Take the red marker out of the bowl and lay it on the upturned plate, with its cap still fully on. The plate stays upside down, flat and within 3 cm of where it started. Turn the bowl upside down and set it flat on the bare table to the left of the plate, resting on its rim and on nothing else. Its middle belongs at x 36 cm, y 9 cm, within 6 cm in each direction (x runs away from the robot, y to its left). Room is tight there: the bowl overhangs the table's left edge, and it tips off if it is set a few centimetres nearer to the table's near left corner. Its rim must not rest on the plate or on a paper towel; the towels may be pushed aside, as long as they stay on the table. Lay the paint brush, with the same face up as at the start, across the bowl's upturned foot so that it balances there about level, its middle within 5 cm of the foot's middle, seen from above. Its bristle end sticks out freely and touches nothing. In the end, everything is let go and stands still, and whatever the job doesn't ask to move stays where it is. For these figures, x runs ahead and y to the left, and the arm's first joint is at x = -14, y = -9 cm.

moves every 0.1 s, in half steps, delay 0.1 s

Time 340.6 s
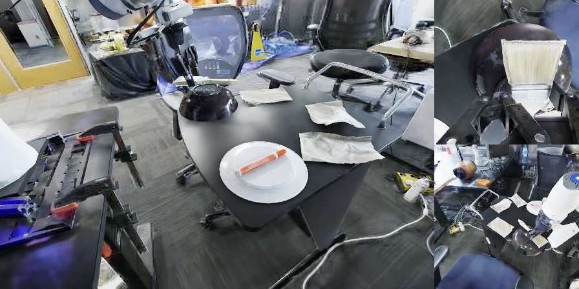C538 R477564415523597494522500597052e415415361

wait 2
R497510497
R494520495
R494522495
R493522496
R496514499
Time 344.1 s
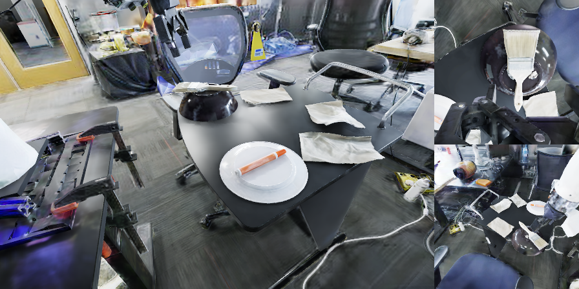C538 R472543415523597494522501597088e406404346

hold
hold
hold
hold
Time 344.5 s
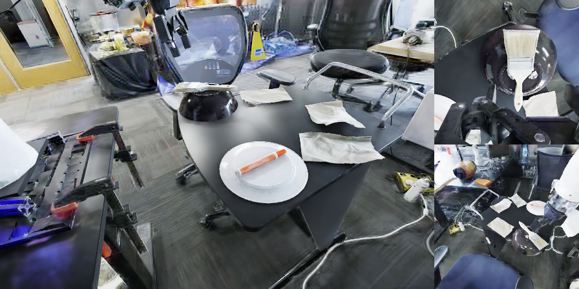C538 R472543415523597494522501597088e406404346

hold
hold
hold
hold
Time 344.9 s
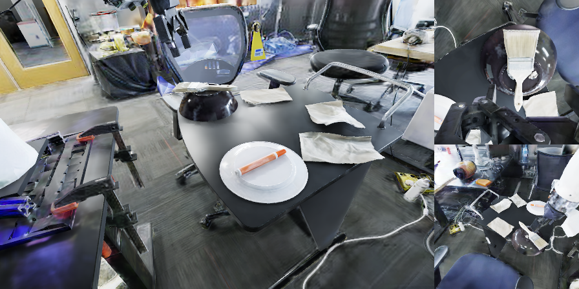C538 R472543415523597494522501597088e406404346

hold
hold
hold
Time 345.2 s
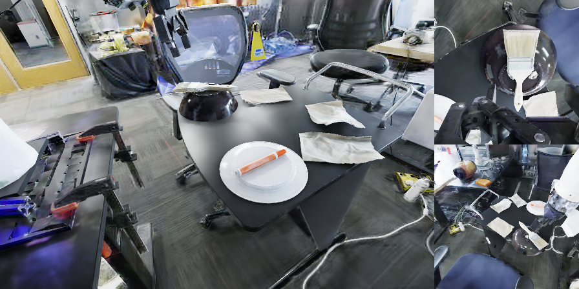C538 R472543415523597494522501597088e406404346

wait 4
R503500503
R503500503
R503500503
done
